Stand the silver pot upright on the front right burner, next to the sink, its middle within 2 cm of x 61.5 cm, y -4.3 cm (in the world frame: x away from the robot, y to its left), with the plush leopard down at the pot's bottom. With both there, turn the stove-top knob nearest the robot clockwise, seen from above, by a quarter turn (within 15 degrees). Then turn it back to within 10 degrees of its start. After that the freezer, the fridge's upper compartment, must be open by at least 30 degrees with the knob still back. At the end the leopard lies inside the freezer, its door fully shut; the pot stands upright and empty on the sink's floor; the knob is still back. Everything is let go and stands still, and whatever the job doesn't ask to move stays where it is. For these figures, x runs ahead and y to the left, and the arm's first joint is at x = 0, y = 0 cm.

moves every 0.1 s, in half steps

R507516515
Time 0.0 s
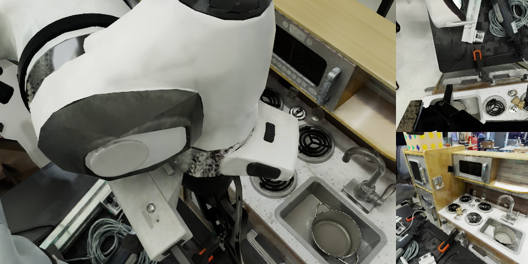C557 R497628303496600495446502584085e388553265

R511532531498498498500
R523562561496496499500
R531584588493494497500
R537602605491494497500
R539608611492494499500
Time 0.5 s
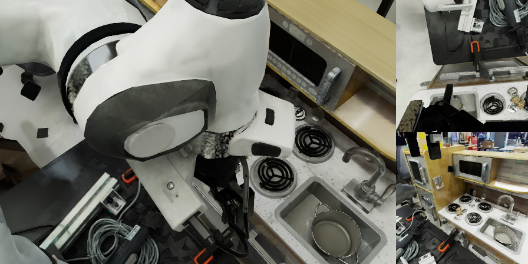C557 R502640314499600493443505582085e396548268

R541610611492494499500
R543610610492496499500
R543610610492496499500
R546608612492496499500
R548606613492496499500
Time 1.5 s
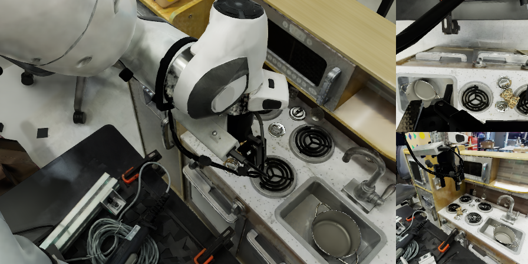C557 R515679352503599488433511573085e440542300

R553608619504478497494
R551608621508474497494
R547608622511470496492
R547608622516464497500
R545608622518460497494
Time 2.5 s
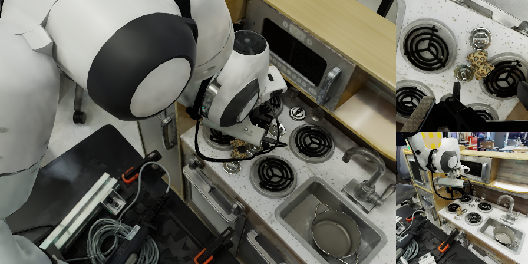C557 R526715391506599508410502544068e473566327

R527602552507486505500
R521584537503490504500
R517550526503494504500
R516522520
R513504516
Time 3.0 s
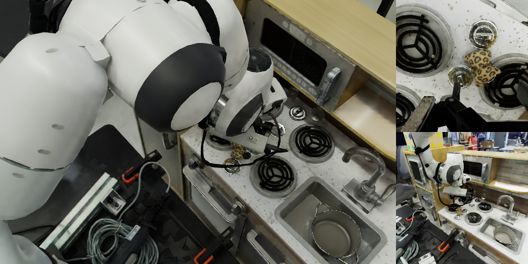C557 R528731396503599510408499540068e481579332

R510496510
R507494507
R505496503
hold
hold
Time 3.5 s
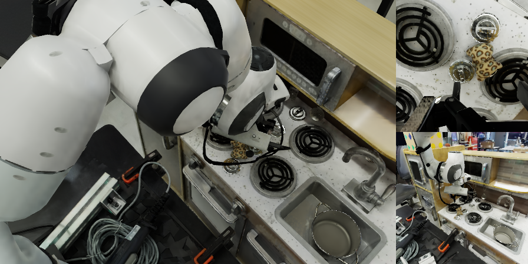C557 R529730397503599511408499538068e482580331

hold
R498502498
hold
hold
hold
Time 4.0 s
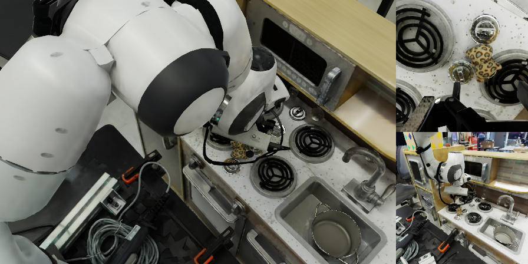C557 R529730397503599511408498538068e482580331

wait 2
R498516502
R496532503498500500500
R495564507496500503500
R496590511495500505500
R496600513495500505500
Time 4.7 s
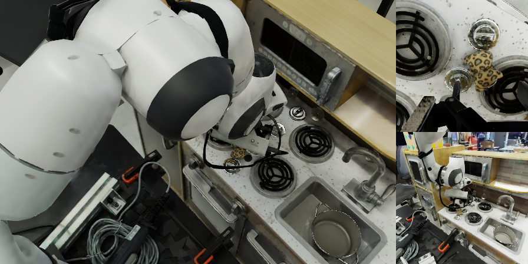C557 R528738397500600509408496538068e484585333

R498602514494500503500
R502580514
R506556513
R512530508
R513512506
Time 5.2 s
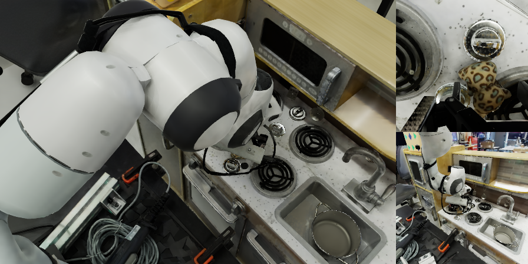C557 R527750399497600508408494538068e487596336

R511502502497500496460
R508498499497500496460
R506500497497500496462
R504500497497500496471
R504500497497500496480
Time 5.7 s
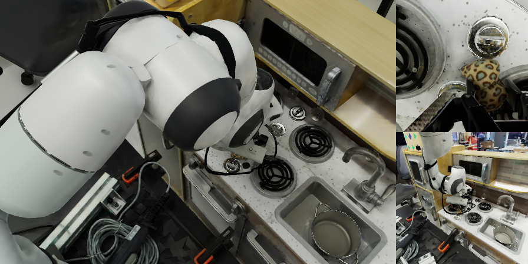C557 R528750399498600508408495538035e487597337

R502500500498500498489
hold
hold
hold
hold
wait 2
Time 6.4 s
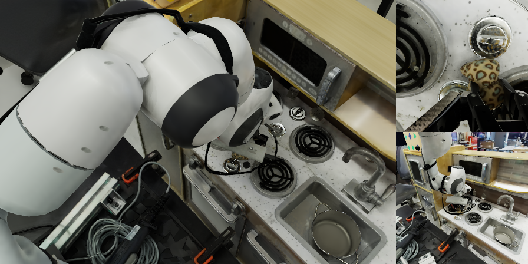C557 R528751399499600507407496537029e486597338

hold
hold
R498476498
R499452496502500498500
R506416487503500495500
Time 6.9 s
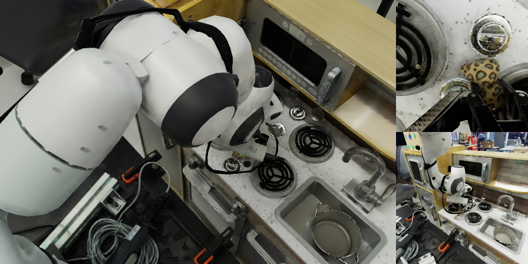C557 R529749400500600508408497538029e486595337

R508386474503502495500
R526394441503504495500
R545414409501506496500
R563446382500508498500
R576472367498508500500
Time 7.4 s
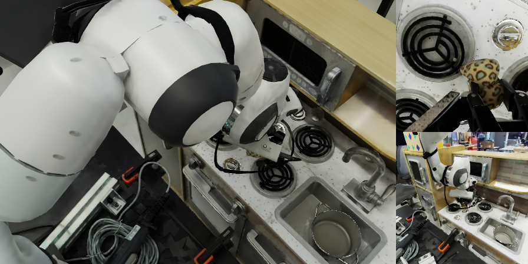C557 R539735390504600508410500543029e486584330

R582486366500508500500
R583492370500506500500
R584492376500506498500
R583492382500506498500
R586492388500506498500
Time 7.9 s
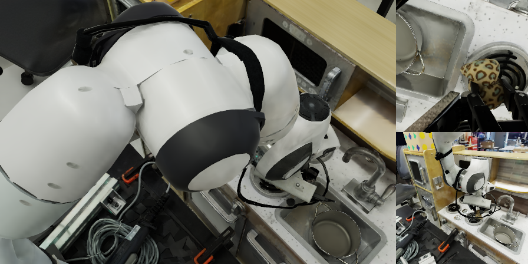C557 R556734365505600506414502552029e492584317

R591492391502506498500
R595496394502504500500
R598502396502504500500
R598520410502502500500
R598538424502502500500
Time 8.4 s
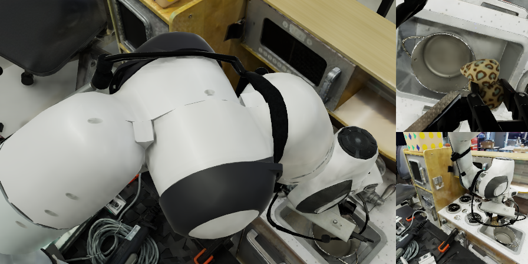C557 R573733343507600504418503557029e496586307

R594558445
R593574462504498501500
R577570478504496501500
R565562489504494501500
R544542498506494501500
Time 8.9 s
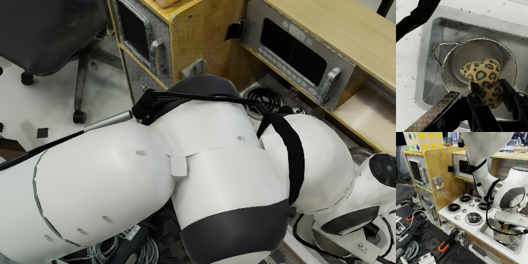C557 R586742335506600503419503559029e502598304

R529526503506494501500
R517514505506494499500
R511506506506494499500
R507504507506494499500
R505504505506494501500
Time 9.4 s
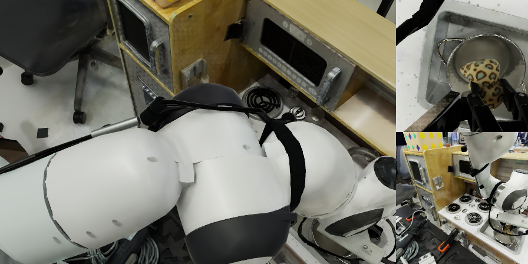C557 R588743335506600504419503558029e503601303

R505506503504496501500
R502506500
R502506500
hold
hold
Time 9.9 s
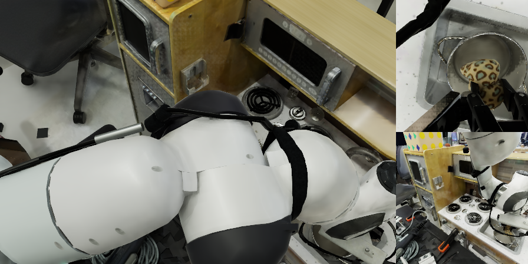C557 R589745335505600506418501557029e504603302

hold
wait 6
R497520505
R494544511
R496574513
R502598514
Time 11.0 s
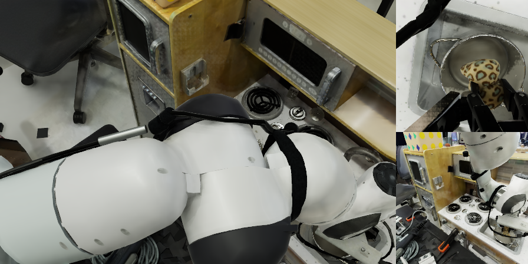C557 R587748336504600506417500556029e504605302

R510602512
R518600509
R521576504499502494500
R525554504499502494500
R525530502499502492500
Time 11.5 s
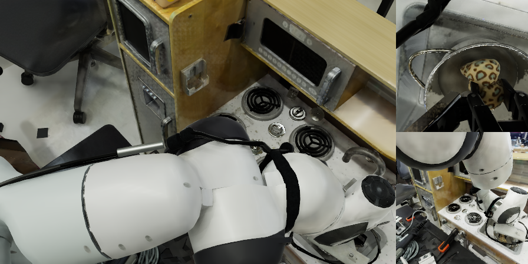C557 R586764338502600506418498557029e505619304

R522514500499502492500
R516506501499500494523
R514504500497500494523
R510504500497500494520
R508506499497500496512
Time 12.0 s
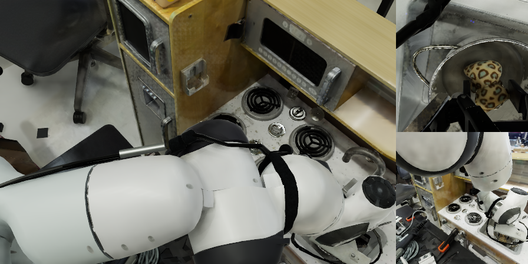C557 R588764338503600506418499557049e505621304

R506506499
R506504499
R504504499
hold
hold
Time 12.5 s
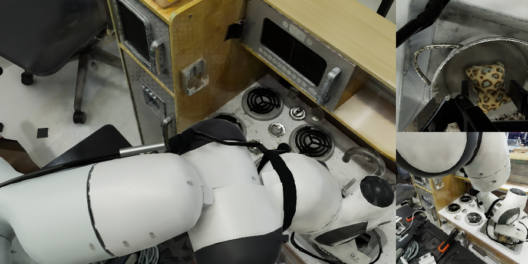C557 R589765338505600506418501557051e505622305

hold
hold
hold
R498480500
R498462498
R493422495
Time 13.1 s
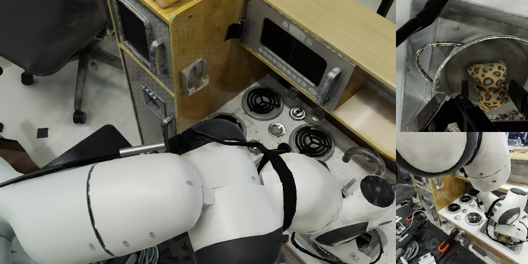C557 R590765338505600506418501557051e505622305

R488386492500498500500
R459384497495484497500
R427394500491470495500
R391428505486454492492
R370456508482442491492
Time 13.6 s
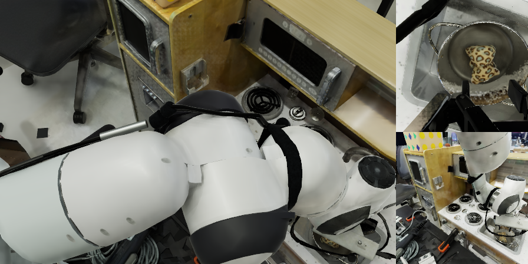C557 R587750341511599504412508547046e503606306

R377474505484446493492
R396478500487456496500
R430476492492470499500
R457472485494480499500
R473472484496486501500
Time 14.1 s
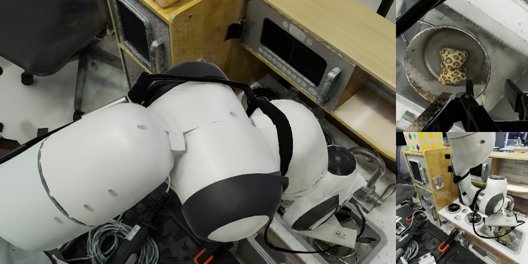C557 R575750343514599501406513530041e501599311

R479476485496488501500
R480480489498490500500
R480482491498490502500
R481484493498492502500
R485488495
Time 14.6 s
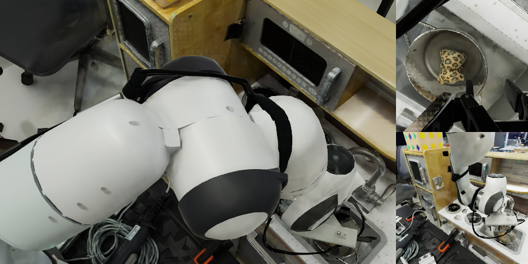C557 R573747342514599500404513526041e500596311

R491492495
R495498497
hold
R502504500
R503504504
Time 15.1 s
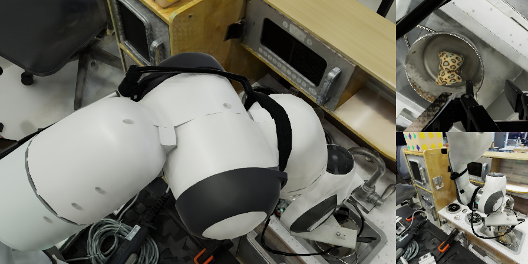C557 R572746341513599500404513525041e499594310

R503504506
R503504508
R503504506
R503504504
R504504501
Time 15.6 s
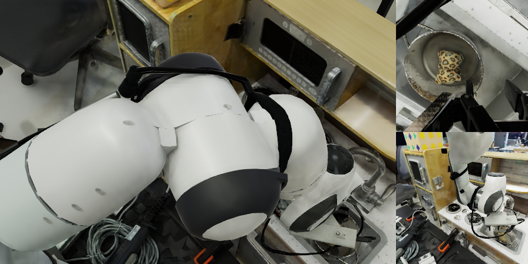C557 R572746341513599501404513525041e499595310

R504504501
R504504501
R504504501
R504504501
R502506502
R502506500
R500504500
hold
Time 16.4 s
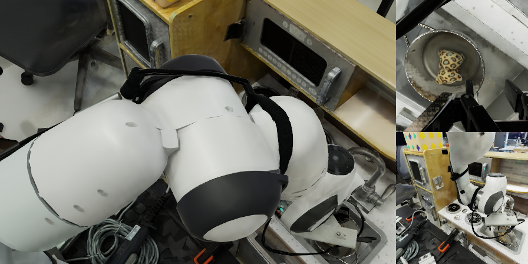C557 R572747342513599501404513525041e500595310

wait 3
R500510500
R500520500
R502546500
R506568501
R508574501498500500500
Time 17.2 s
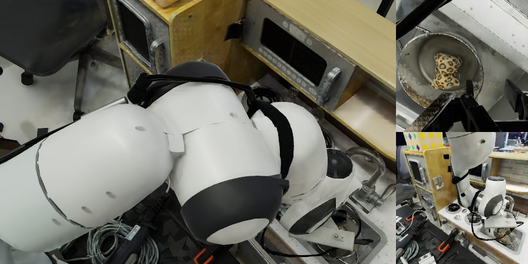C557 R572752341512599500404511526041e501599310

R513570502
R514552502
R516536501
R514518502
R512508500
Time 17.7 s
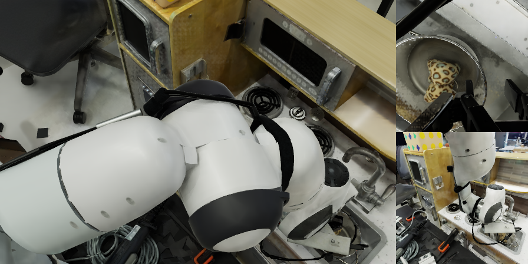C557 R573761342511599500404511526041e503607311

R508502499500500498460
R506500499500500498460
R504500497500500498461
R502502498498500498471
R502502498498500498480
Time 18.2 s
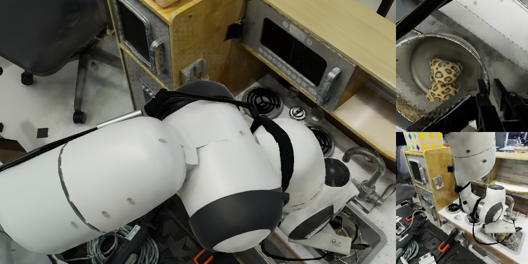C557 R573761342512599500404511526009e503608311

R502502498498500498488
R502500500500500498495
R500500500500500498495
hold
hold
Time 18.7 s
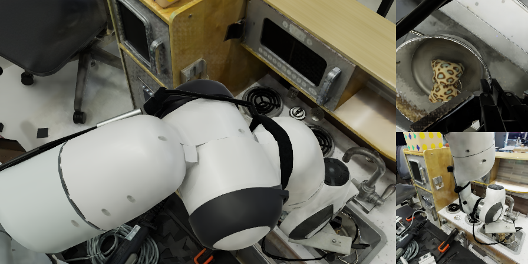C557 R574761342512599500404512525005e502608312

hold
hold
hold
R498482502
R498462502
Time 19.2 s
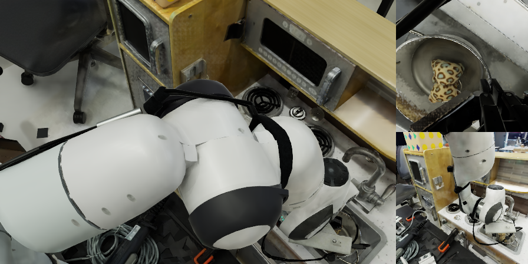C557 R574761341513599500404513525005e502608312

R496422503502502498496
R496382501
R490350500
R483332497
R457348511
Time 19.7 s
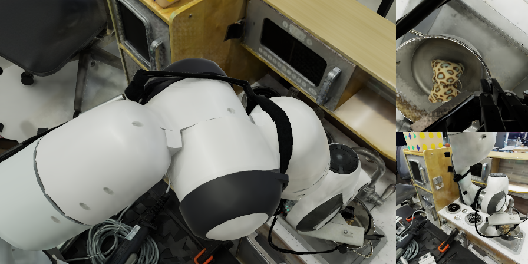C557 R578747343517599501405516525005e500598311

R435372525499502506496
R404414555501502508496
R381448577499502508496
R370470594499502508496
R371478601499502506496
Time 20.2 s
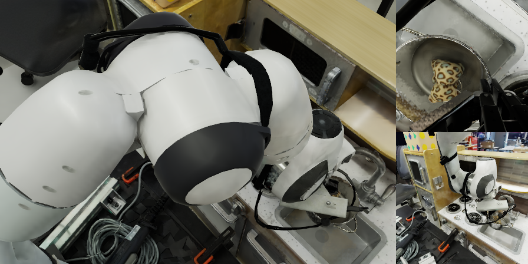C557 R564734356515599502404514525005e492583317

R381478598
R388476592
R394474589
R395474587500504500496
R411488572
